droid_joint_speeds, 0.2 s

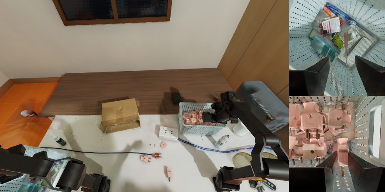R joints -8 86 67 -55 -1 -3, 314 -354 114, 27 -3 -96, -9 -100 1, 12. L joints 81 85 88 -82 -1 54, 43 592 211, 2 20 -98, 45 -88 -17, 40. Camera -74 67 817, 66 1 -75, -2 -100 -3

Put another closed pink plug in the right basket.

[0.00, 0.03, -0.21, 0.25, 0.00, 0.00, 1.00, 0.00, 0.00, 0.00, 0.00, 0.00, 0.00, 0.54]
